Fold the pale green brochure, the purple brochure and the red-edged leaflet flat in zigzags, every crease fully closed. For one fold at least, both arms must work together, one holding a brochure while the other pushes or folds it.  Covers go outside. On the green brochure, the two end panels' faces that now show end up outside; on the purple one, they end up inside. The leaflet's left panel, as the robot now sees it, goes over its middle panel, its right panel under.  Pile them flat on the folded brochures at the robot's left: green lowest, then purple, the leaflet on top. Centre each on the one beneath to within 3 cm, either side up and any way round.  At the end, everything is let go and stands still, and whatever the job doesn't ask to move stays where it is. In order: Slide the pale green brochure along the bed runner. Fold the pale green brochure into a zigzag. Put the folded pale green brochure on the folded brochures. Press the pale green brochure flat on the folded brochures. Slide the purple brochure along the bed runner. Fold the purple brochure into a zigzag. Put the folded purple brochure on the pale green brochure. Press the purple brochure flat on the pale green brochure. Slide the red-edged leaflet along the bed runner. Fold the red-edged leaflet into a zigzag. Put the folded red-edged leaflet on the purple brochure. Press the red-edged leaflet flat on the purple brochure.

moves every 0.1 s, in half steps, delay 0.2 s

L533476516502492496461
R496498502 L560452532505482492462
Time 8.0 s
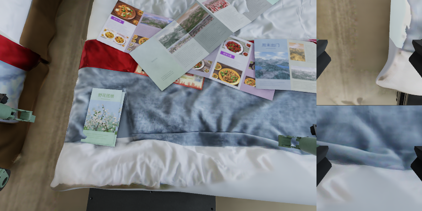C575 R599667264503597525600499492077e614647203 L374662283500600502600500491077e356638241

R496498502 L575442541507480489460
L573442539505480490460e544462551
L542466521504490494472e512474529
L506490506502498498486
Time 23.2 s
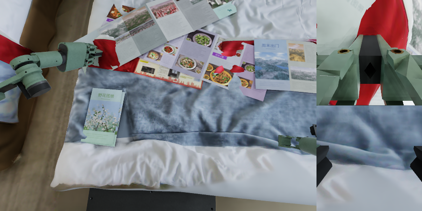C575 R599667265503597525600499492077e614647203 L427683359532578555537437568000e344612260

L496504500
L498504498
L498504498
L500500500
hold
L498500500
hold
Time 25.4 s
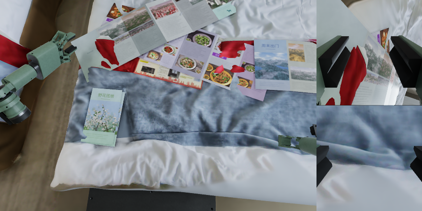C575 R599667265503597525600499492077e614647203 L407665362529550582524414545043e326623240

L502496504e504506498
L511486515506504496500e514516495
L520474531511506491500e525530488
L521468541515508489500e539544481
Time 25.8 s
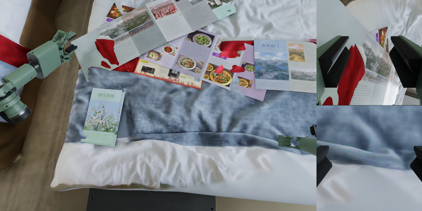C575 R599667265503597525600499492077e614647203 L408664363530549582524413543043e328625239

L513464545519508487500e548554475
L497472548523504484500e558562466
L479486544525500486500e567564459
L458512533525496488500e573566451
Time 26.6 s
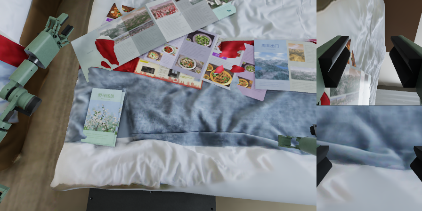C575 R599667265503597525600499492077e614647203 L402659379537515592511401512043e351646226

L443606452508480499500e570536441
L455594451504482500500e557526452
L469580454502486502500e543518461
L482550469500492500500e526510476
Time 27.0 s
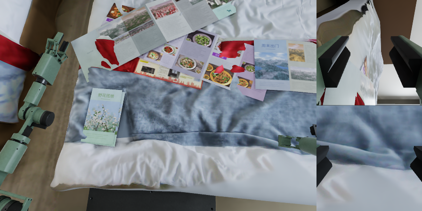C575 R599667265503597525600499492077e614647203 L389678372524506597509400504043e365654214

L493520486e509504489
L498510494
L496508496
L496506496
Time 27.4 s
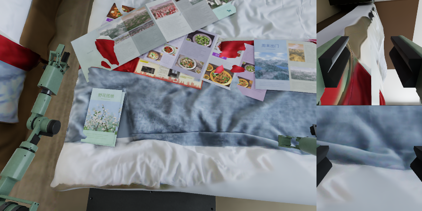C575 R599667265503597525600499492077e614647203 L386686367520506598509400504043e370656210

L498506496
L498508496
L498504498
hold
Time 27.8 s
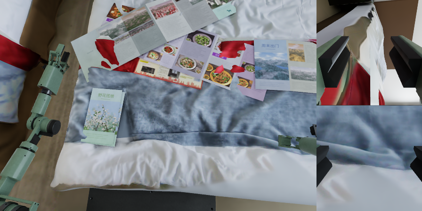C575 R599667265503597525600499492077e614647203 L386686367520506598509400504043e370656210

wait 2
L527502516e519496519
L577502545e548484553
L589500548500502498500e548480559
L548494525e524488530
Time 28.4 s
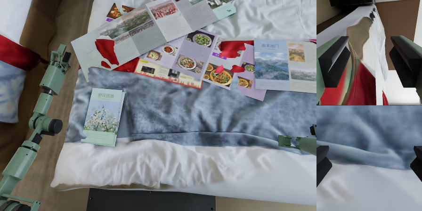C575 R599667265503597525600499492077e614647203 L390688369519507598510401505043e372656212

L511496507
hold
hold
hold
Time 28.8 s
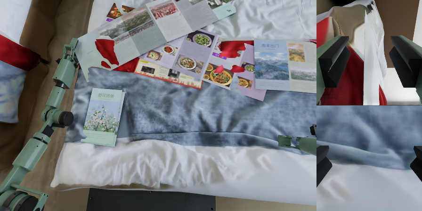C575 R599667265503597525600499492077e614647203 L400687374520506598509400504043e378654218

hold
L500488500500500500481
L500476502500500500481
L504474502500500500474
L506474502500500500490
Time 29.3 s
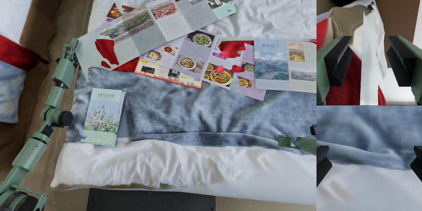C575 R599667265503597525600499492077e614647203 L400685374520506598509400504029e378654218

L506476502500500500491
L506476502
L504478502500500500492
L500478500500500500495
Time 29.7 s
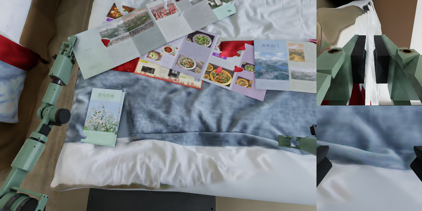C575 R599667265503597525600499492077e614647203 L400679375520506598508400504007e379654216

L492470505493506515500
L487464509488512527500
L485462509486514531500
L481458511488512531499
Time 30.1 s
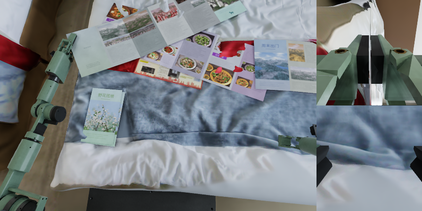C575 R599667265503597525600499492077e614647203 L402675375522509597513401507001e379655215

L487460511488512531499
L489462513490514533500
L491462513490514533499
L491462511490512531499e449464548
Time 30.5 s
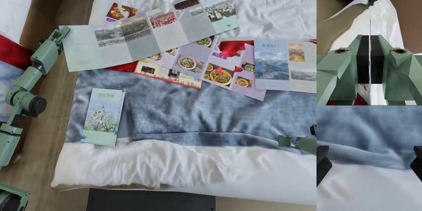C575 R599667265503597525600499492077e614647203 L398666377528526592539409514001e363651222

L497462510492512533499e457460549
L501462512494512530500
L501464510494514532499
L501466510494514532499
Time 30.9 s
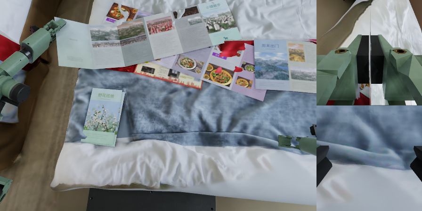C575 R599667265503597525600499492077e614647203 L397659379529539587561422515001e351643232

L505466510494512532499
L507466508496512530499
L508468505496512532499
L508472503496512532500
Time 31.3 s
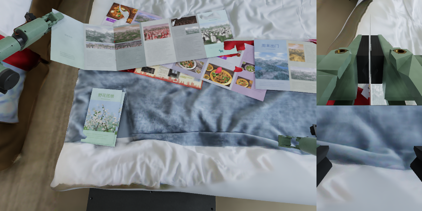C575 R599667265503597525600499492077e614647203 L398652381526550583580440510001e345633243

L512472503498514532499
L512474503500512532499
L512476499500512532499
L514476497500514532499
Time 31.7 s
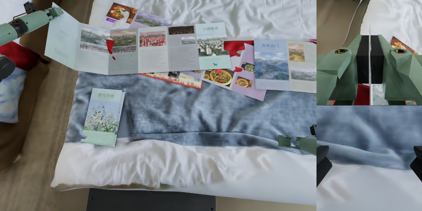C575 R599667265503597525600499492077e614647203 L400647382521557579592462503001e344624251

L508486499501508518499
L502494502
hold
hold
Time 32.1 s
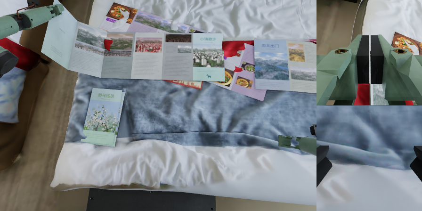C575 R599667265503597525600499492077e613647203 L403643381517560578598479495001e345619256

hold
R467474520506498500460
R437448540512496501460
R456464529508496501460
R491492509502500500460
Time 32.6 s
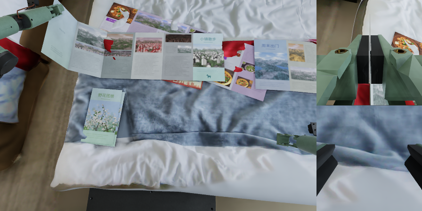C575 R595663267502596528600500493059e612647206 L403643381517560578598479495001e345619256

R500500500500500500471
R500500500500500500485
hold
hold
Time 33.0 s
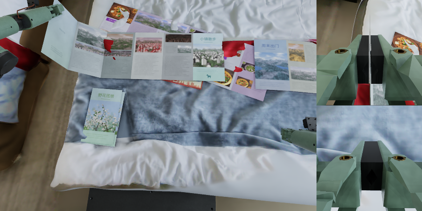C575 R591660270502595530600500494000e608646211 L403643381517560578598479495001e345619256

R492502507e496500504
R474506526502500502500e489500509
R449512552504500504500e477500518
R423516573508502503500e466498524
R398522591510500503500e456496531
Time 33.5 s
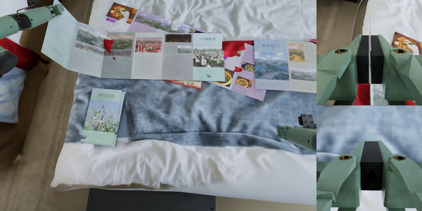C575 R587661273501595531600501493000e607646212 L403643381517560578598479495001e345619256

R378526598512500503500e448494536
R359528604516500503500e445490540
R341532607520496501500e439486542
R337530603524496498500e437484542
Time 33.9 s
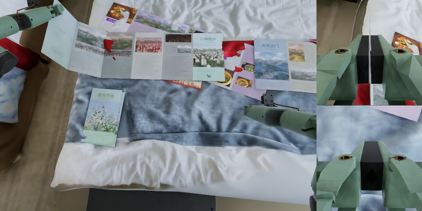C575 R564667293499592538600504492000e597645219 L403643381517560578598479495001e345619256

R332528595526494498500e437478544
R331528587528492498500e439474544
R345524579530490498500e443472540
R354518572532486496500e444472536
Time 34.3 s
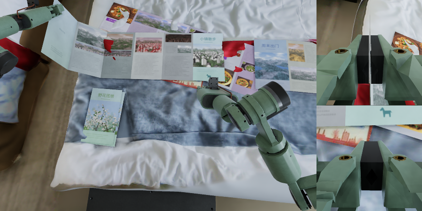C575 R530674314498584554600505495000e584641228 L403643381517560578598479495001e345619256

R368514563532486496500e448470534
R383506554532486498500e454470531
R403502547528484496500e462472527
R424498535522486499500e469478520
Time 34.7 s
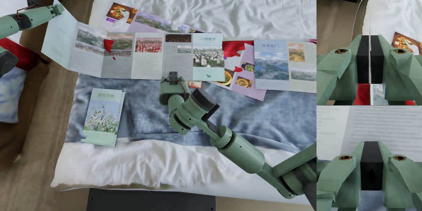C575 R500679329494570571600504504000e573635236 L403643381517560578598479495001e345619256

R448496526516490499500e479482513
R469498514510494499500e487490509
R488498507e494496504
hold
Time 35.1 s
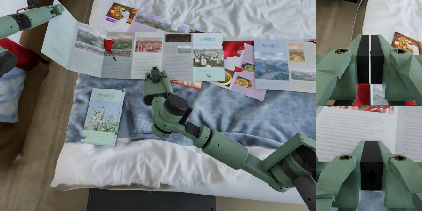C575 R486679336489559580599501513000e568631240 L403643381517560578598479495001e345619256

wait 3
R500502500
R500504500
R500504500
R500506500e491516483
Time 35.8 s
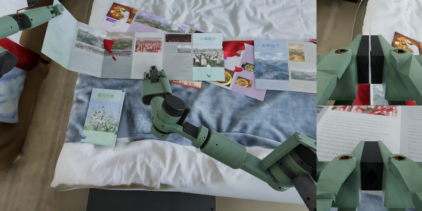C575 R485679337489558581599501513000e567631240 L403643381517560578598479495001e345619256

R500506500e491518479
R500508496
R500506498
R500506500
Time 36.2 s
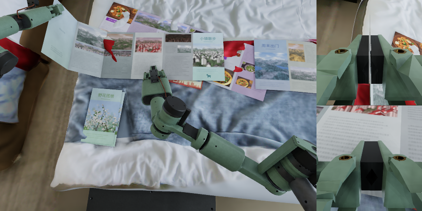C575 R485680337488557581599501514000e566633237 L403643381517560578598479495001e345619256

R500506500
R500506498e491512485
R500506498e491514481
R500510498
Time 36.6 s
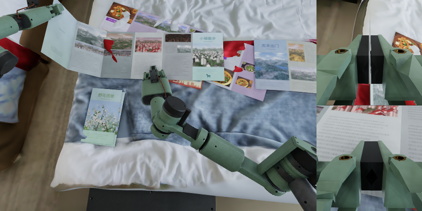C575 R485680337488557581599501514000e566633237 L402643381517560578598479495001e345619256

R500508498
R500500500
R500500500
hold
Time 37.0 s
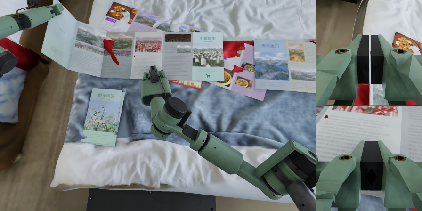C575 R485681337488557582599501514000e565635235 L402643381517560578598479495001e345619256

hold
hold
L520458497500500504500
L540416495499500508500
L564402498501500508499
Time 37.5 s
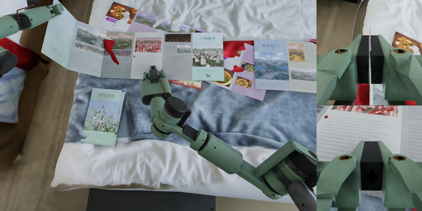C575 R485681337488557581599501514000e565635235 L402642381516560578598480496001e346618257

L576416497503500508500
L588426498502500506500
L594438498501500508500
L568462499
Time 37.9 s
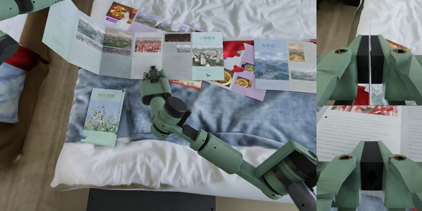C575 R485681337488557581599501514000e565635235 L415625380512561578599486496001e356610265

L540484499
L528498500500500502500
L530500498
L530496498500500502500
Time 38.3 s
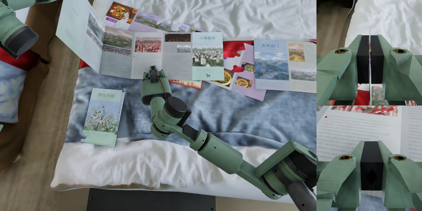C575 R485681337488557581599501514000e565635235 L428619380510562578599489496001e368604270

L528494500
L530494500
L526496500500500502500
L526502500
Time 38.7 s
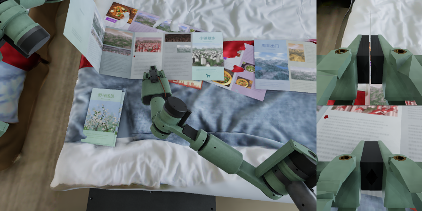C575 R485681337488557581599501514000e565635235 L434618379509562578599490496001e373603271

L526506498
L526508498500500502500
L528508500
L528508500
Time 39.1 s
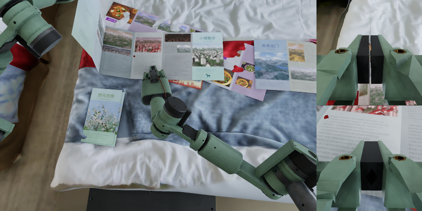C575 R485681337488557581599501514000e565635235 L439619379508562578600492496001e377602271

L528508498
L528508498502500502500
L524506500
L522510501
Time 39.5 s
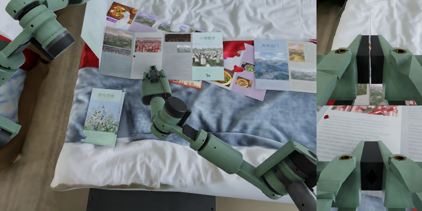C575 R485681337488557581599501514000e565635235 L445621379507562578600493496001e382602271

L524512500
L526514498500500502500
L526514498
L524512500
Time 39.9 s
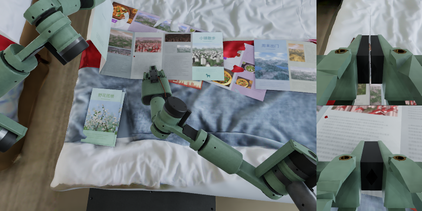C575 R485681337488557581599501514000e565635235 L450624379507562578600494496001e386602271

L524512500
L524514498
L524512498500500502500
L522512501
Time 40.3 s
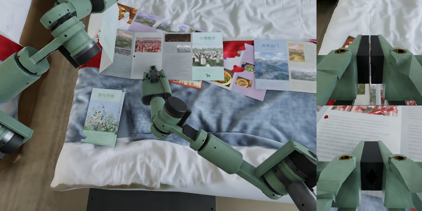C575 R485681337488557581599501514000e565635235 L455627379507562578600495496001e391603270

L522514501
L524516498
L522516499
L524516498500500502500
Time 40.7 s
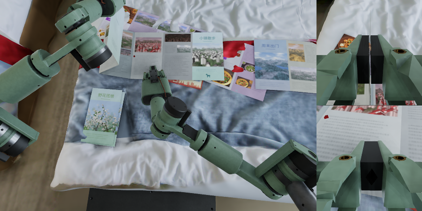C575 R485681337488557581599501514000e565635235 L459630378506562578600495496001e395603269

L524516500
L522516501
L522514499
L520516499
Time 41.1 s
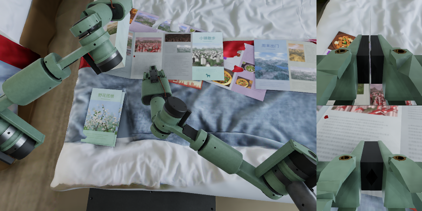C575 R485681337488557581599501514000e565635235 L464634378505562578600496496001e400603268

L518520501500500502500
L518520501
L518520499
L518520499
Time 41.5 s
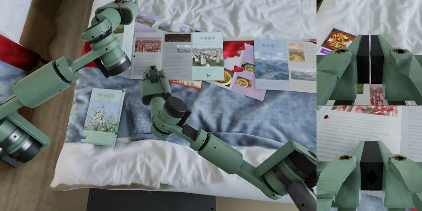C575 R485681337488557581599501514000e565635235 L468638378505562578600497496001e404603266

L518522499500500502500e514490499
L520522499e514488499
L516516501
L508520499
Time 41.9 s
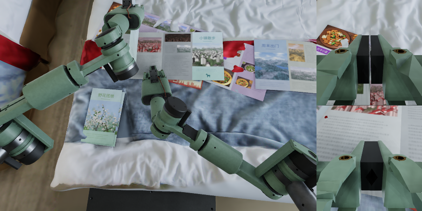C575 R485681337488557581599501514000e565635235 L472643378504562578600498496001e407602265

L504524500
L502526502500500502500
L500528500
L500528500
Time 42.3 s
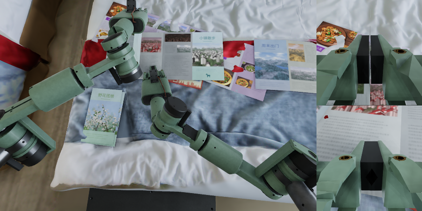C575 R485681337488557581599501514000e565635235 L474647378504562578600498496001e409602264

L500528500
L500528500500500502500e498500500
L500524500e498496502
L498512502500500502514
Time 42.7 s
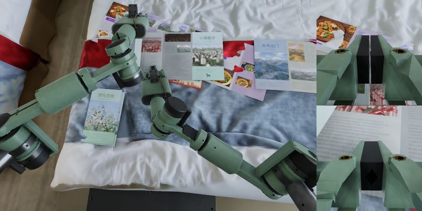C575 R485681337488557581599501514000e565635235 L474654378504562578600499496001e410604263

L502502500500502500513
L502498500500502500511
hold
hold
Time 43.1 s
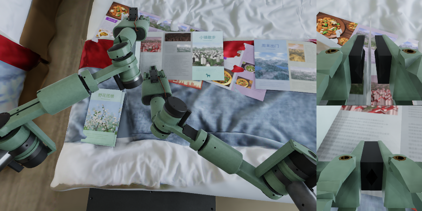C575 R485681337488557581599501514000e565635235 L474656378503562578600500496011e410604263

hold
hold
L500452500
L500406500
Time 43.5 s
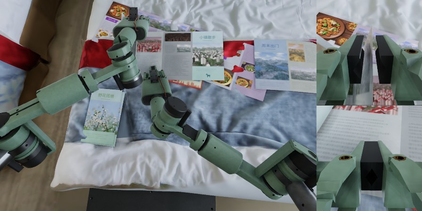C575 R485681337488557581599501514000e565635235 L474656378503562578600500496012e410603264

L498424502502498500540
L498458502502498500540
L500484500500500500540
L500498500500500500534
